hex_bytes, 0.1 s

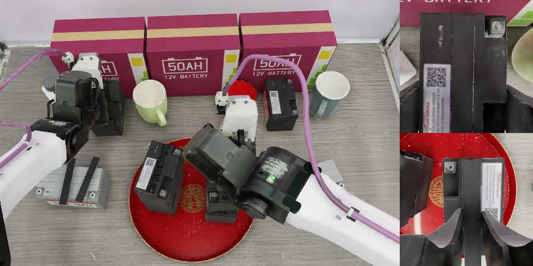R 43 644 255, -7 74 66, 100 5 6, 16. L -241 748 449, 0 61 79, 100 -3 2, 71. Camera 858, -1 89 45, 100 1 0

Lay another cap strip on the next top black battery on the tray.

7FA800802800800800FFF76F7E07E2818766815602
